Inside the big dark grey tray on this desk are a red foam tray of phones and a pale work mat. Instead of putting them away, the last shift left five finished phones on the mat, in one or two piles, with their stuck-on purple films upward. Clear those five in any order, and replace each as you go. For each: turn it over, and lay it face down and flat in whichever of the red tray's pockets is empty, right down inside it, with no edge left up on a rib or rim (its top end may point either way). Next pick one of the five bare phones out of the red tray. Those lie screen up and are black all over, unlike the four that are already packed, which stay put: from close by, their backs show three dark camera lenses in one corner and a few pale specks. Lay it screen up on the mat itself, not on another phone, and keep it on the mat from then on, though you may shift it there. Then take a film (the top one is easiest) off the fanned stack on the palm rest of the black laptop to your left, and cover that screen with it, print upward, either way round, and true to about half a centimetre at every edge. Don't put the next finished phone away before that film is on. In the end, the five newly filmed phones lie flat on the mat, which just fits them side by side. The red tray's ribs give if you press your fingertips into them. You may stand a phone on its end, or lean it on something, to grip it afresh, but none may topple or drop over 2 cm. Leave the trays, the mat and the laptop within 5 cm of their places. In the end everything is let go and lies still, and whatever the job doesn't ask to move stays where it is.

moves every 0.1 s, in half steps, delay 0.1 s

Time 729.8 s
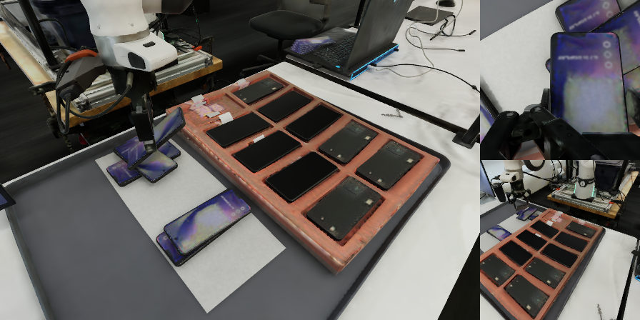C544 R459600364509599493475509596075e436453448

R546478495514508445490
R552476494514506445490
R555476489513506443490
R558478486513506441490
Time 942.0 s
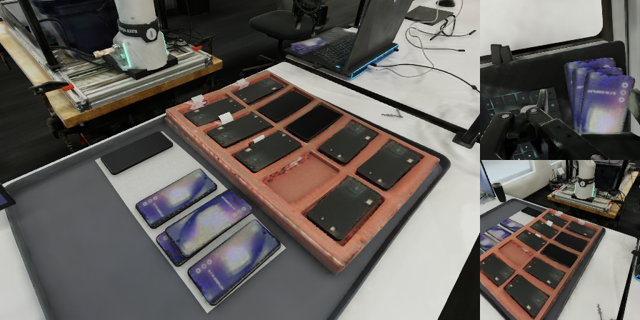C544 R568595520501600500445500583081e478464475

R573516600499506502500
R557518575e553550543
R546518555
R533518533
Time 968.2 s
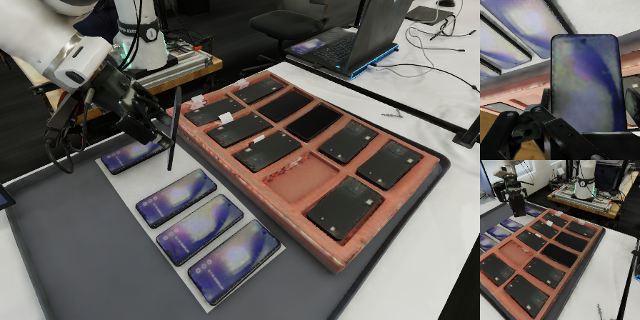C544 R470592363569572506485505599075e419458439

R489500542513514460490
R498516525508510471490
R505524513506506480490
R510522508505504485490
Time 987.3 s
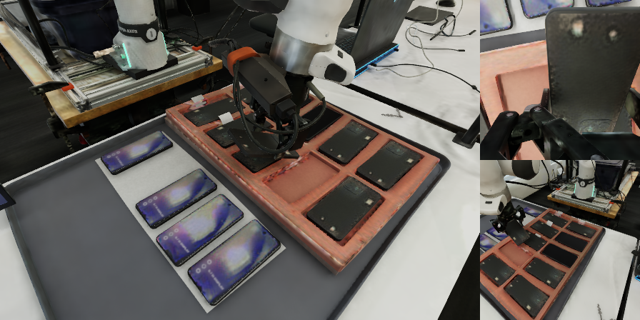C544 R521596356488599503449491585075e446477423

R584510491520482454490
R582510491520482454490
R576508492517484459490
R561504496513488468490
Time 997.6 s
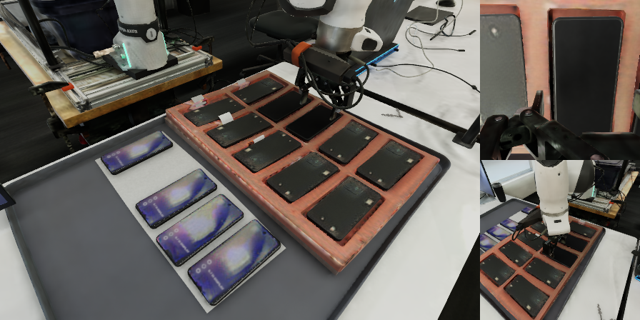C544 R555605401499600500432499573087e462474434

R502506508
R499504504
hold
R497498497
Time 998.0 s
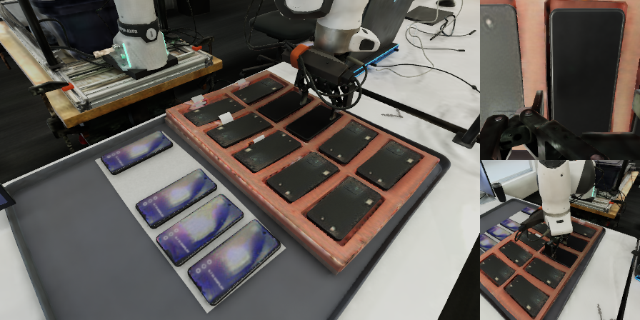C544 R556607403501600500431500573087e462474434

R499498496
R499498496
hold
hold
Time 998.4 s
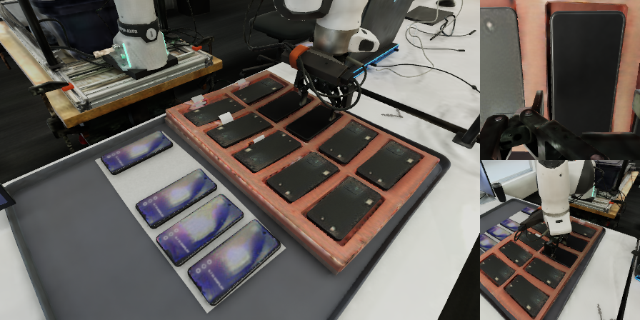C544 R555607402501600500432501573087e462474434

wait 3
R502508501
R504520501
R504520501
R506526501
R506530499502502501500
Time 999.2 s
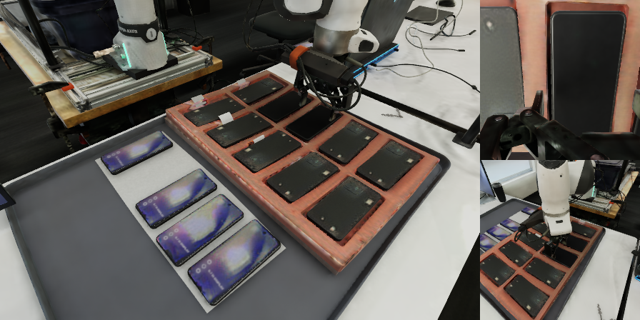C544 R555607402501600500431501572087e462474433

R506528499
R507528496
R509530494
R511526493
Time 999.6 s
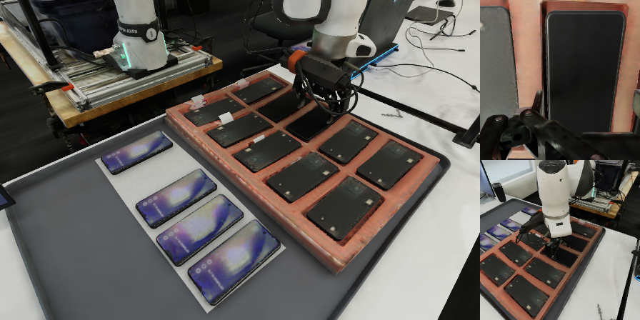C544 R554610403501600501431499572087e463475432

R513528493
R513530495
R515526494
R515520494
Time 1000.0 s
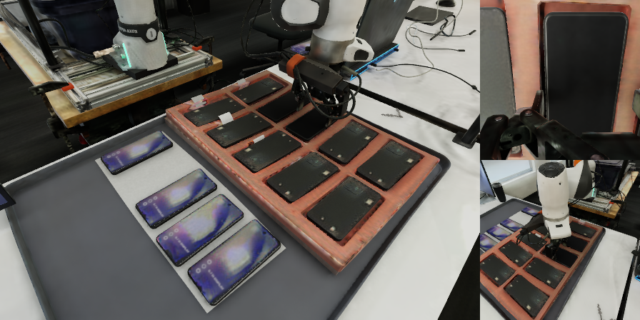C544 R554612403501600502431499572087e463476432

R515516492
R515512492
R515512492
R515512492
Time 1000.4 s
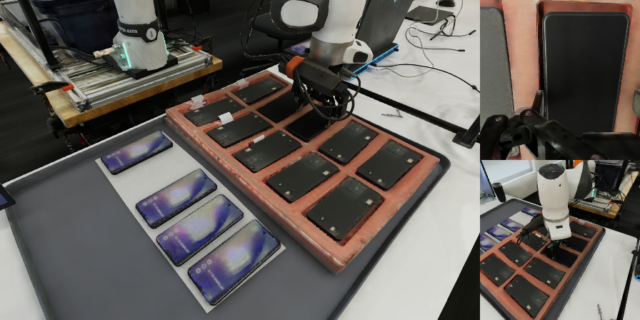C544 R554613403501600502431499573087e464477431

R513512495
R509510496
R505506497
hold
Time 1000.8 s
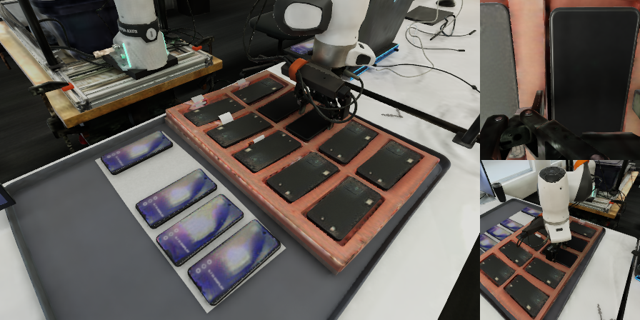C544 R556614402501600501432500573087e465478431

hold
R496504501
R496502501
R496502501
R496502501
R496502501
R496502501
R496502501
R496502501
R496506501
R496512501
R496514501
R496518501
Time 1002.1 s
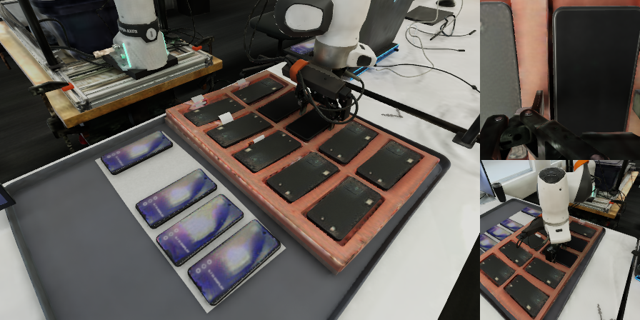C544 R556614402501600501432500573087e465479431

R496516501500500500460
R496514501500500500460
R497514503500500500460
R493518506500500500467
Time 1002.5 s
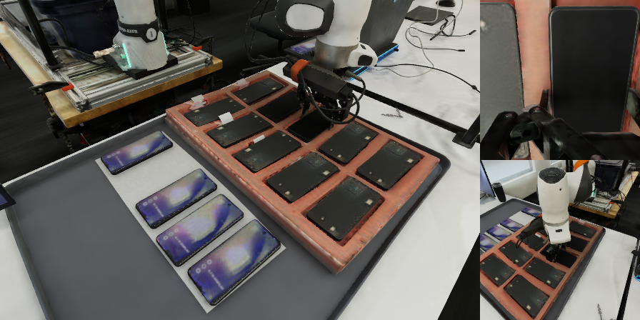C544 R557614402501600500432500573075e465479431

R495520505500500500469
R495520505500500500469
R495520505500500500469
R495520505
R495520505
R495520505
R495520505
R495520505
R495520505
R495520505
R495520505
R495520505
R495520505
R495520505
R495520505
R495520505
R495520505
R495520505
R495520505
R495520505
R495500503
R497482503
R483446496
R470412486
R427414468
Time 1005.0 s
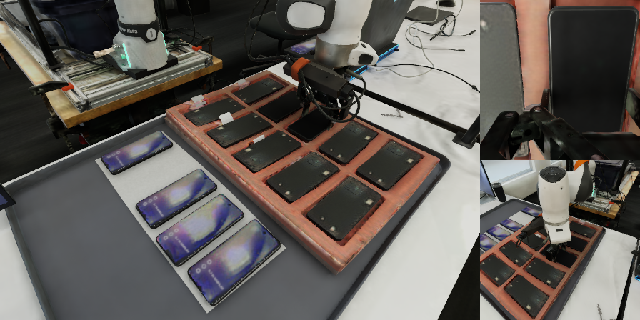C544 R556612402500600500432500573075e464477432

R388426450
R353442444501500498490
R339456452
R343464461
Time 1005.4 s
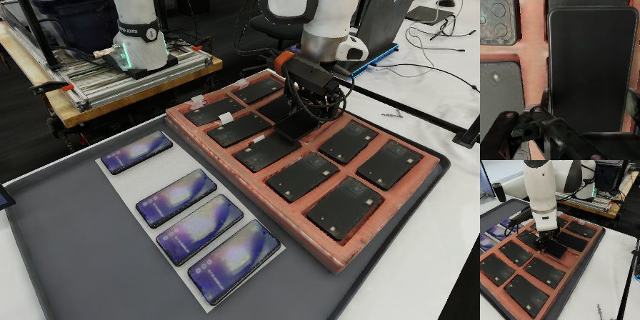C544 R537607389498600501433498575075e454470432

R348466466499498496490
R353464469
R354464466497498495490
R355464462497498495490
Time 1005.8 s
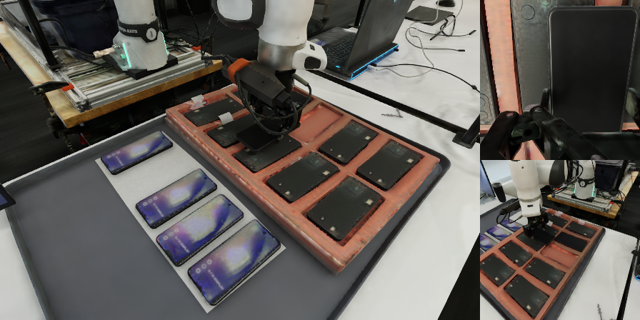C544 R518607382498600501434498575075e445466433

R353464459497498495490
R353466459497498495490
R354466456495498495490
R357468458495498495490
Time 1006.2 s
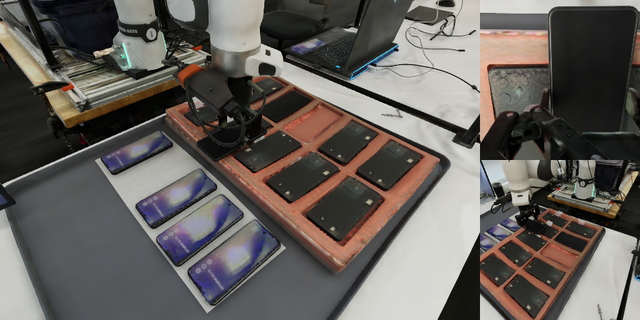C544 R496607374498600502434497575075e437462434

R358468457495498495490
R370470461495498495490
R381470464495498495490
R399470470495496495490
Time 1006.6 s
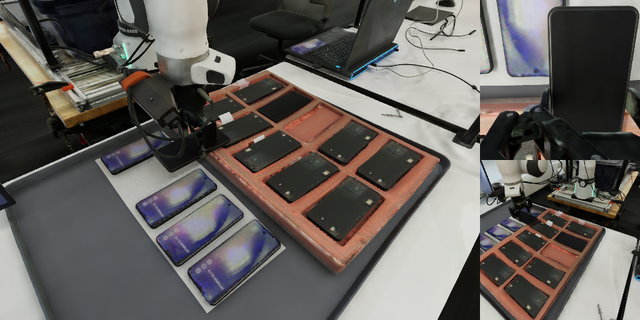C544 R475606365498600502435498576075e430461435

R414470475495496495490
R425474479495496497490
R432480481495496497490
R449496485495498495490
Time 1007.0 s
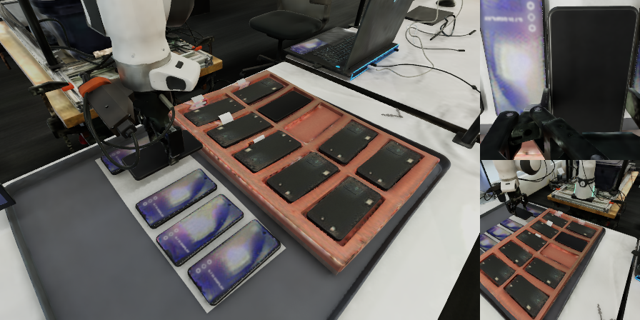C544 R462606361498600502435497576075e425461435

R465512490495498495490
R485528497495496495490
R500542502497496495490
R507540504495496495490
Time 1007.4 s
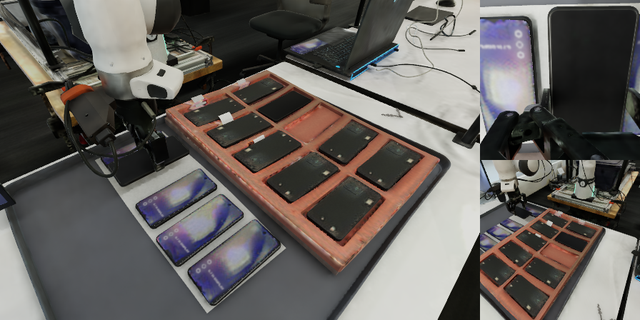C544 R457611360498600502435498576075e424462433

R511532502495496497490
R512512497495498497490
R508496492493500497490
R507484488493500497490
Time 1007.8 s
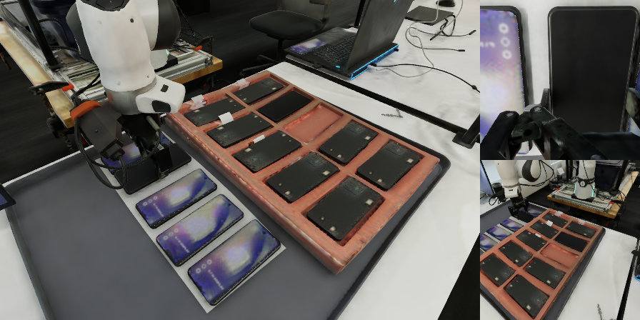C544 R457618362500600503434498575075e424465429

R505480486494500499490
R505480486494500499490
R506480488494500499490
R504482491494500499490
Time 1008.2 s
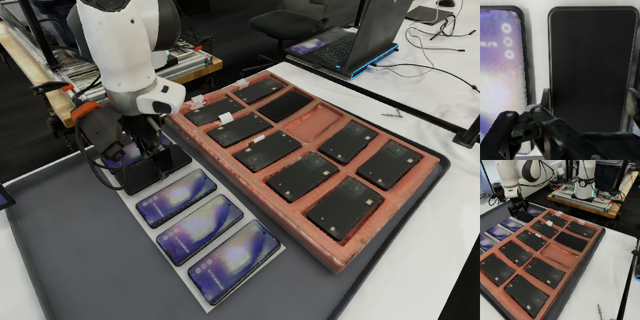C544 R458617360500600501434499575075e424465429

R501484496
R498486500
R497490505
R498496509
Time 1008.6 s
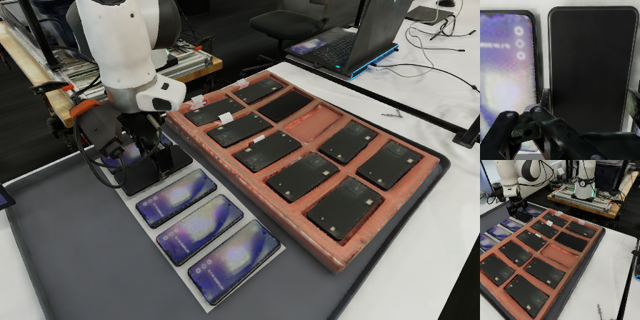C544 R458615359500600499434501575075e424465430

R498500511
R498502511
R499502506
hold
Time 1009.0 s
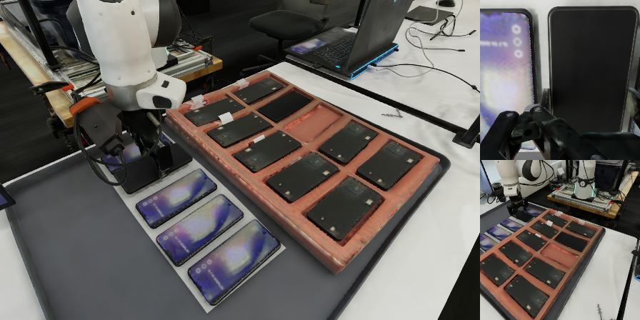C544 R458615360500600500434500575075e424464431

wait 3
R500508498
R498516499
R500518498
R500522498
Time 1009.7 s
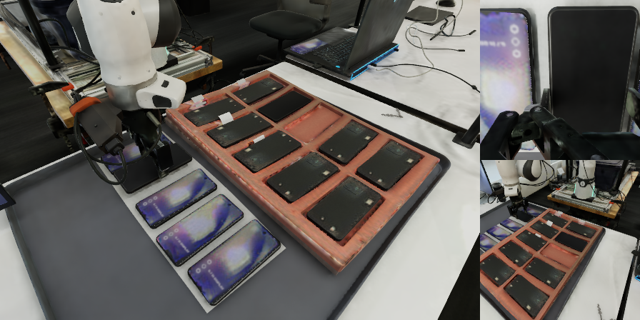C544 R458616360499600499434500575075e424464430

R503526497
R505528497
R505530497
R505530497
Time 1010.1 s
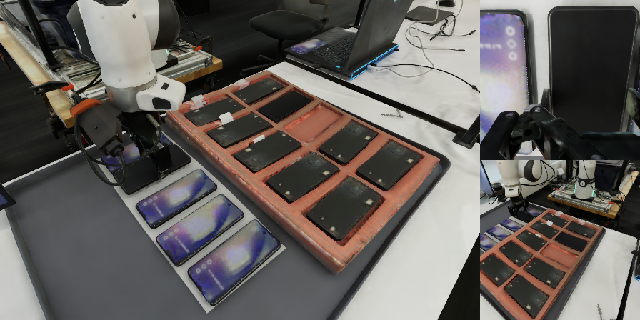C544 R457617361499600499434500575075e424465430

R505528495
R506524492
R506520492
R506516492
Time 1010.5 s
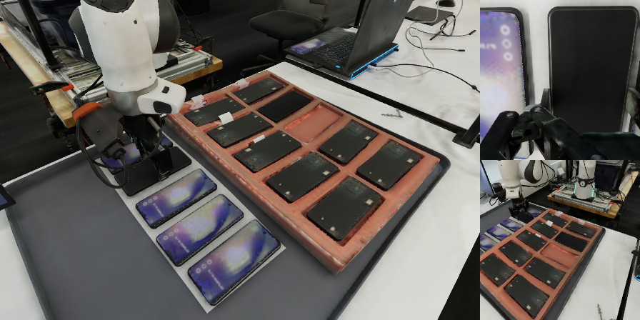C544 R457619361499600499434500575075e425466429

R506514490
R506514490
R506514490
R506514490
R504512491
R502508491
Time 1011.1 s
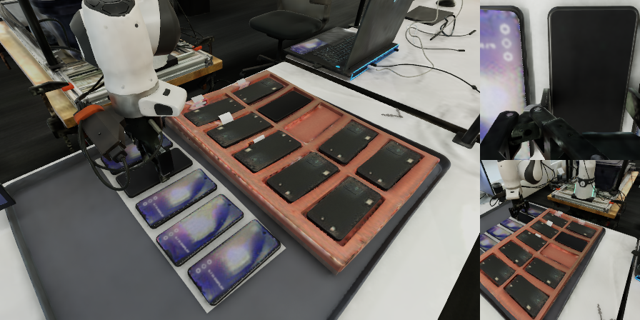C544 R458620361500600499434500575075e425467428

R501504494
R501504496
hold
hold
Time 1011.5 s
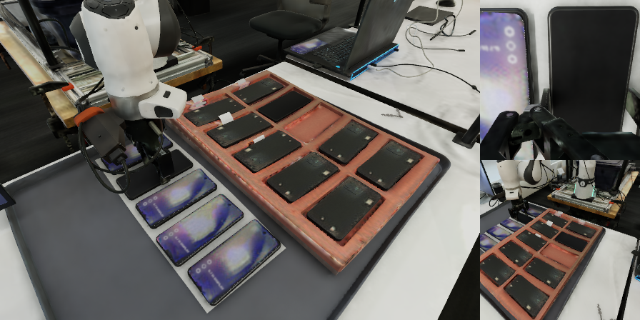C544 R458620360500600499434501575075e425467427

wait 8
R500502500500500500514
R500502500500500500506
R500502500500500500506
hold
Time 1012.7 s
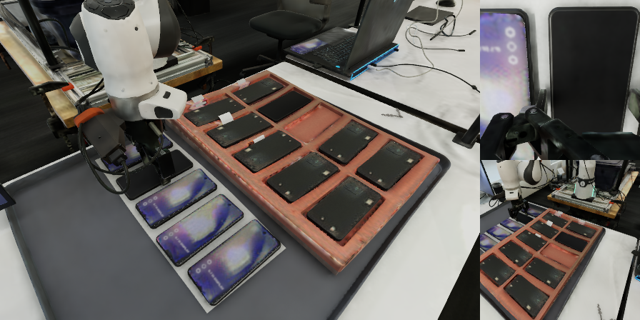C544 R458621359500600499434501575081e425468427

R499498506
R499496506
R499496506
R499496506
R499496506
R499496506
R499488506
R498478509
R500454510
R500430510
R519398530
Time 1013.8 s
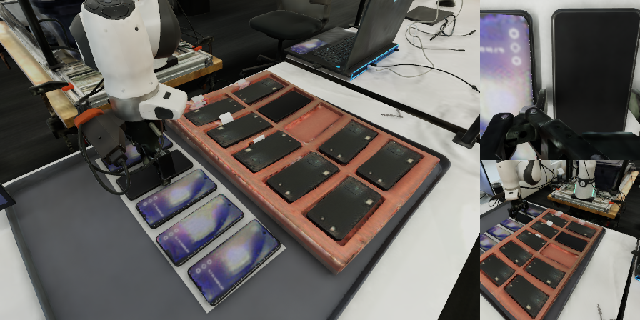C544 R459617359500600498434502575081e425465430

R534374549
R559390585
R576416612
R586450632507498503500
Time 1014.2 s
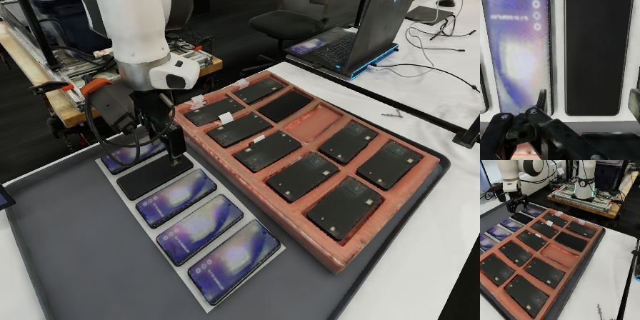C544 R469604365501600497434503575081e428459438

R592472637507502503500
R595482634505504503500
R596484628
R597484625
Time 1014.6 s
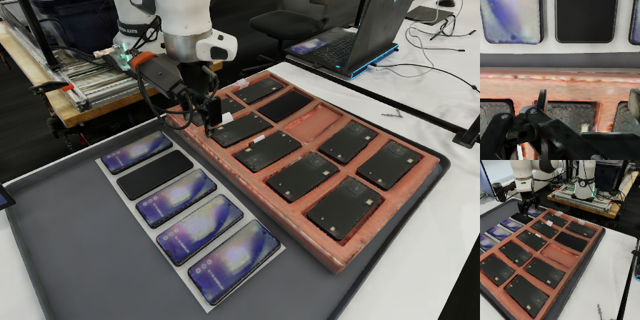C544 R486603384500600500433500574081e435454447

R596484621
R594484622
R592484620
R590484623
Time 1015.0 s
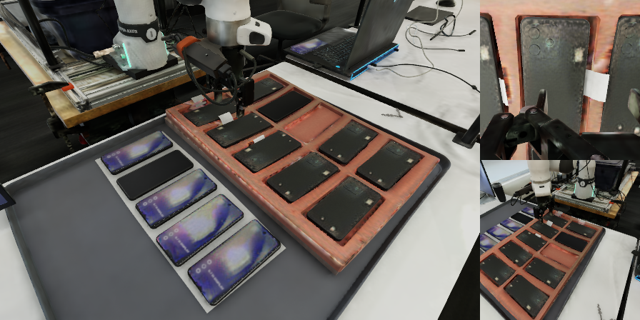C544 R502602403500600500433500574081e441452452

R590484623
R587484624
R585484624
R581484625
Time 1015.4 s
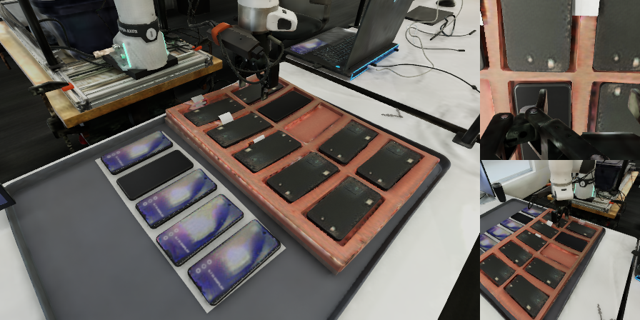C544 R518601422500600500434500575081e446451457

R579486625500504500500
R577486626
R579486625
R579486625
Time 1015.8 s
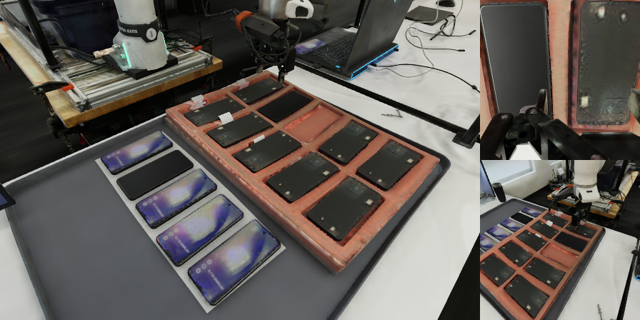C544 R530600443501600500434500576081e451452462

R581488627499504502500
R578492630
R578494632
R578496632
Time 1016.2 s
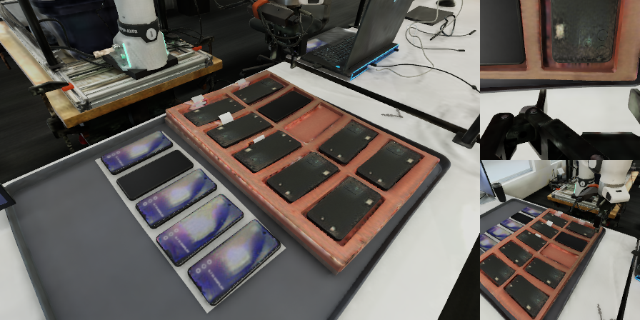C544 R542599464502600499435502576081e457453465

R578496630
R578498630
R579500627
R581500627
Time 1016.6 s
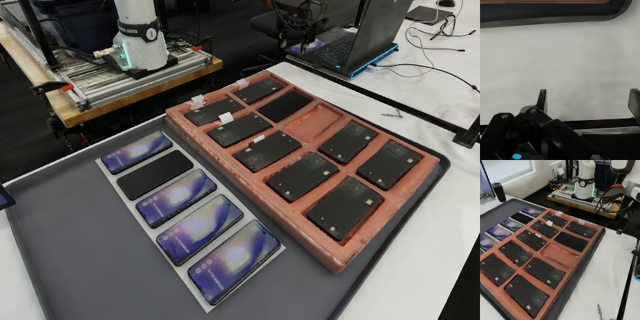C544 R552598486502600499435502576081e464456468

R582502629
R584502628
R584502630499504506500
R585502626499504506500
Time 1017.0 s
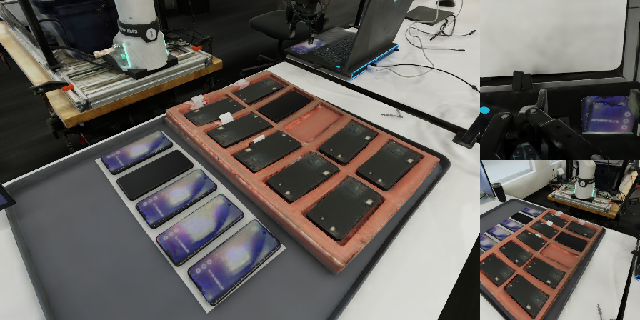C544 R564597511502600500436501577081e475462472

R585504624
R576504605
R569506591
R553506561
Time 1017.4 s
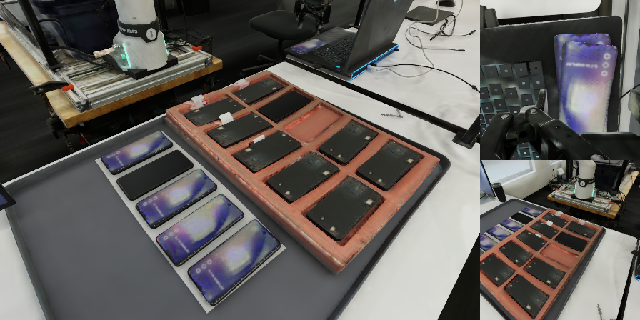C544 R572597527502600500436501577081e483468477

R545504541
R531504517
R521502501
R513500493
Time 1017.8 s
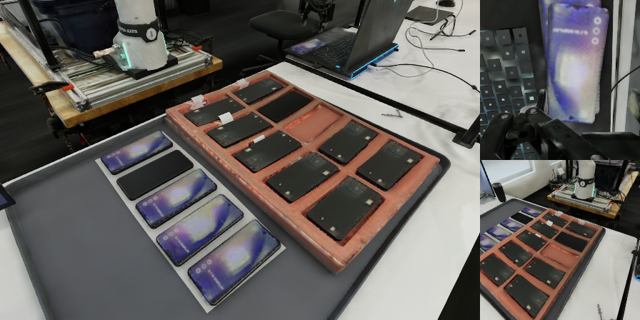C544 R576598533501600501436500577081e487472479

R508498492
R506498492
R506498492
R505498495
